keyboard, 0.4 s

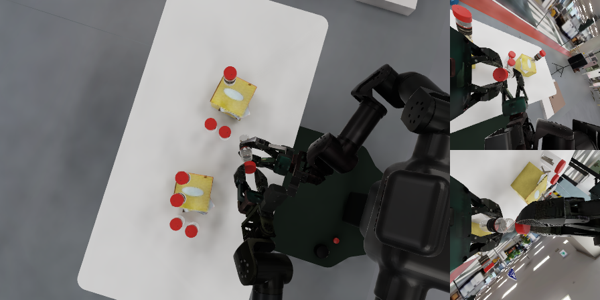R 58 1245 90, -95 10 29, 14 -72 69, 39. L 77 1187 22, -5 69 73, 89 36 -27, 41. Camera 1372, 0 100 7, 100 0 0

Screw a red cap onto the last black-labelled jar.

R> r3 s4 x16 L> a1 f3 w4 x5
